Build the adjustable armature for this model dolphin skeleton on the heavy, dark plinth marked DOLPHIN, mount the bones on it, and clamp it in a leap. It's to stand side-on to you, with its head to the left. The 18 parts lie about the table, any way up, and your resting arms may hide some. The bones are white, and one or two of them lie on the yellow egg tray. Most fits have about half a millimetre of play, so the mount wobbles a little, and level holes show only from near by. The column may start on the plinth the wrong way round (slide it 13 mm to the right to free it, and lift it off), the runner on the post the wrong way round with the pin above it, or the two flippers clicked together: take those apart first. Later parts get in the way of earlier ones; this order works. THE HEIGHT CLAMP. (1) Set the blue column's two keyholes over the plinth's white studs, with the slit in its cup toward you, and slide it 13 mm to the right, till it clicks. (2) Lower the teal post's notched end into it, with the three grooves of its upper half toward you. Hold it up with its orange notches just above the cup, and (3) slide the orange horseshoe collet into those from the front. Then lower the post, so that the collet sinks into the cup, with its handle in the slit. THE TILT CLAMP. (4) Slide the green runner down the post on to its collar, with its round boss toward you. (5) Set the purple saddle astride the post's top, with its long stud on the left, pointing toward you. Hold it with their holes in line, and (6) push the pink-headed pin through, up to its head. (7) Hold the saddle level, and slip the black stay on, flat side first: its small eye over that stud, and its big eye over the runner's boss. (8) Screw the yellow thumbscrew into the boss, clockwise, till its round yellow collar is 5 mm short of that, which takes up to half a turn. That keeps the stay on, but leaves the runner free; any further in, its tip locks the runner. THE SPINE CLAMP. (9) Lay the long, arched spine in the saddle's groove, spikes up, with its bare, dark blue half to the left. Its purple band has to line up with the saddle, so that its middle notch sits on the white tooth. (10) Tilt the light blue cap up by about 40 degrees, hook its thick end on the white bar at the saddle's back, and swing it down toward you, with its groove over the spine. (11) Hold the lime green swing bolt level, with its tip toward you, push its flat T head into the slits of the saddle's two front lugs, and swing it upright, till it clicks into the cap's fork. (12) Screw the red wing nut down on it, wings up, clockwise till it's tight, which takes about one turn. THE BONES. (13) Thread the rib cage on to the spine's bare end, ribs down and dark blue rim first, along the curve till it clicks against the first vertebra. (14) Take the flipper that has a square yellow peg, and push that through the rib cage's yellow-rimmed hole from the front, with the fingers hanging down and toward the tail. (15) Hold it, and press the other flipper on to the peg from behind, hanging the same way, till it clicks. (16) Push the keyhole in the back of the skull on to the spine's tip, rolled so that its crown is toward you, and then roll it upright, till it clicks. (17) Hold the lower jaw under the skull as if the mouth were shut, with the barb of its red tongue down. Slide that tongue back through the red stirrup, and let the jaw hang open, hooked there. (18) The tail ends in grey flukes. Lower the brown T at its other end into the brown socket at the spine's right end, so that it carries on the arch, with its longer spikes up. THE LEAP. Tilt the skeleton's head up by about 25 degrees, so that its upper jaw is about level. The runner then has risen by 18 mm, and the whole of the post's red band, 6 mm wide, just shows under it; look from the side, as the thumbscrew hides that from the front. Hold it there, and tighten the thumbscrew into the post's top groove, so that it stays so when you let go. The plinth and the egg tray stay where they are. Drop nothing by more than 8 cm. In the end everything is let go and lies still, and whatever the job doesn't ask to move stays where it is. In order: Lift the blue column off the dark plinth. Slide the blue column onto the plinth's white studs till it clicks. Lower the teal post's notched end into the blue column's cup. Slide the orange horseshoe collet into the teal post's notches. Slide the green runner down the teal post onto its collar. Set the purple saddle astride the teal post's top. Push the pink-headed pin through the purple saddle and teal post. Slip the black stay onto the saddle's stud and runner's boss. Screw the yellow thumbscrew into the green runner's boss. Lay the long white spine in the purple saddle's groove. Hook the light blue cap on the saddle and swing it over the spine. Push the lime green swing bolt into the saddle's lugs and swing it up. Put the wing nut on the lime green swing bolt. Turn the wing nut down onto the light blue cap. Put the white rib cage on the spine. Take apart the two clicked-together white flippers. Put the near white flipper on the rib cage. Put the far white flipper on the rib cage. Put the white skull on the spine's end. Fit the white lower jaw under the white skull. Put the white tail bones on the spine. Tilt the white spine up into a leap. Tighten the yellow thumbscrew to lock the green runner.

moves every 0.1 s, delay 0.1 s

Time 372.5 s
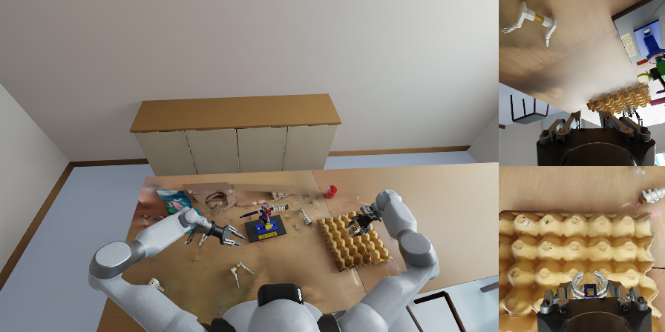C549 R636809392472596498478495597057e635698317 L491774362581558487525487596028e389684308

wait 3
R501490499 L512508498499499500500
R500480499 L524517496
R500481502 L521516493
R495482502501498500490 L509507497
R492480499502496500490 L501501501
R482483497504489500490
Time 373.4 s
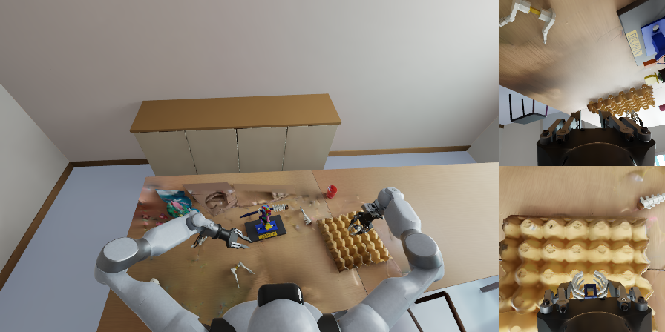C549 R635802391473596498477495597057e636695315 L498779361581557486525488596028e392685312

R474490494506484499490
R466494492506482499490
R466495491506481500490
R466496491506481500490 Le497505497
R467495491506481500490 Le497505497
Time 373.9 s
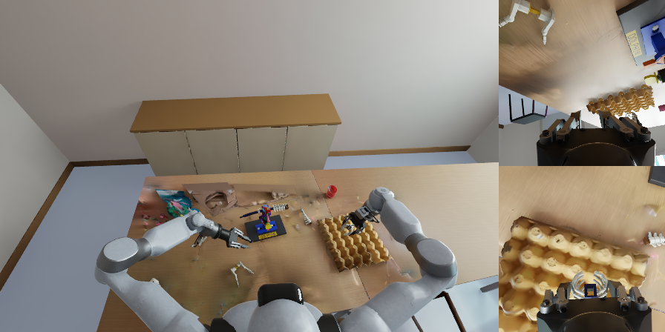C549 R624799389475597500450487586057e640690308 L498779361581557487525488596028e392685312

R466494491506481500490
R467494492506481499490
R466495492506481499490e506506491
R466494492506481500490e506508491
R466495490506481500490
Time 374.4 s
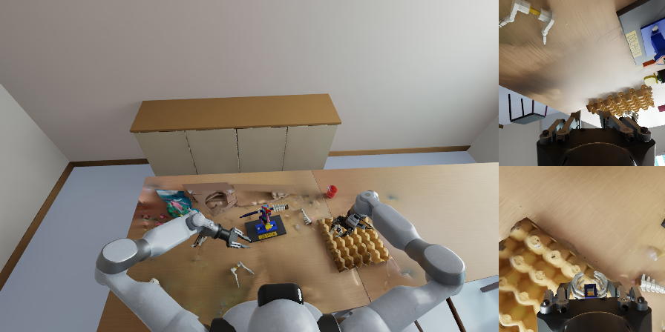C549 R609797386478597503424481563057e642690304 L498779361581557487524488596028e391686311

R466495491506481500490
R466495491506481500490
R468494492507481499490
R468494491506481499490
R466494491506481500490
